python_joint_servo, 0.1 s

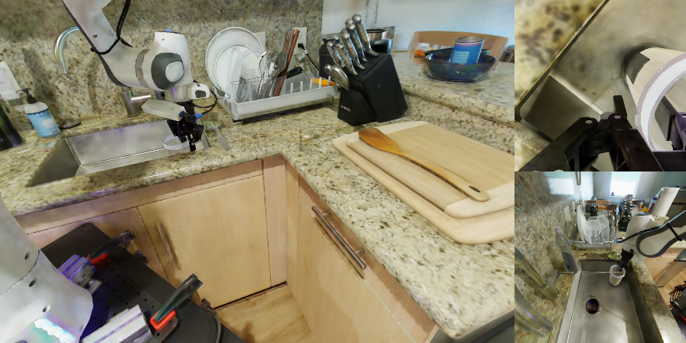R joints 18 25 4 -124 7 150 8, 527 222 137, -1 9 -100, -11 99 9, 33. Camera 44 -436 522, 66 51 -55, 57 -82 -7
arm.servo_j([0.318, 0.430, 0.061, -2.156, 0.121, 2.610, 0.140])
arm.gripper.move(0.033)

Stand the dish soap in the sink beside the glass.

arm.servo_j([0.315, 0.373, 0.059, -2.171, 0.120, 2.567, 0.138])
arm.gripper.move(0.032)
